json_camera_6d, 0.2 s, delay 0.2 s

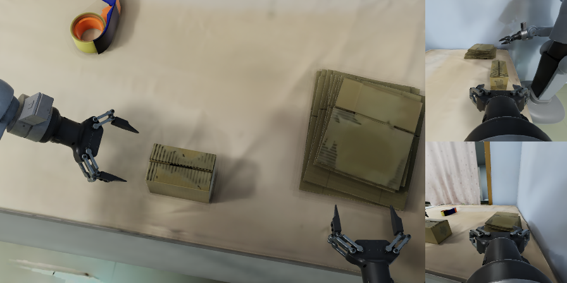R 287 121 1070, -1 -81 59, 100 1 3, 103. L -160 31 1127, 79 34 51, -18 92 -34, 103. Camera 1167, 0 -35 -94
{"right": {"position": [0.287, 0.121, 1.070], "rotation": [0.028, -0.587, -0.809, 1.000, 0.011, 0.027], "gripper": 0.103}, "left": {"position": [-0.160, 0.031, 1.127], "rotation": [0.582, -0.176, -0.794, -0.181, 0.924, -0.338], "gripper": 0.103}}

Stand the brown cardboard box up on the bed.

{"right": {"position": [0.287, 0.121, 1.070], "rotation": [0.028, -0.587, -0.809, 1.000, 0.011, 0.027], "gripper": 0.103}, "left": {"position": [-0.128, 0.048, 1.144], "rotation": [0.579, -0.177, -0.796, -0.192, 0.919, -0.344], "gripper": 0.103}}
